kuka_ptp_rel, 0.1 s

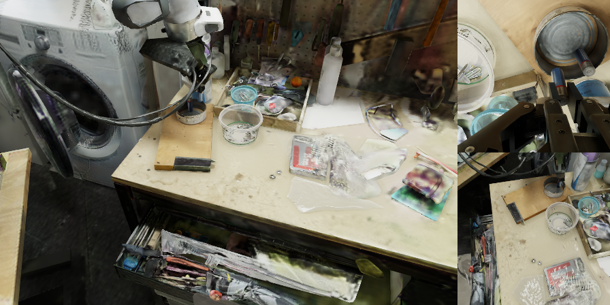R joints -6 18 9 -101 7 129 -38, 687 52 117, 17 12 -98, -59 81 0, 14. Camera 505 -723 617, 24 69 -68, 95 -32 1

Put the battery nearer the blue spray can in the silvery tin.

PTP_REL {A1 -0.04, A2 0.11, A3 0.05, A4 -0.14, A5 -0.02, A6 0.24, A7 -0.02}
GRIP(0.0)
